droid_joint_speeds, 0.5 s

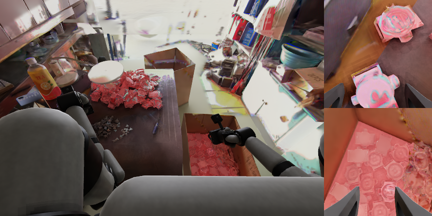R joints 2 36 -18 -96 25 38 -5, 512 -225 245, 54 19 -82, 34 -94 0, 37. L joints -2 0 34 -108 -1 70 1, 530 451 404, 52 37 -77, 56 -83 -2, 68. Torso joints 455. Base. Camera 62 57 928, 69 0 -72, 1 -100 1

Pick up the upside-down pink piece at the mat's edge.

[0.00, 0.00, 0.00, 0.00, 0.00, 0.00, 0.00, 0.58, -0.02, 0.00, 0.00, 0.06, 0.00, -0.03, 0.00, 0.67, 0.000, 0.000, 0.000, 0.000]
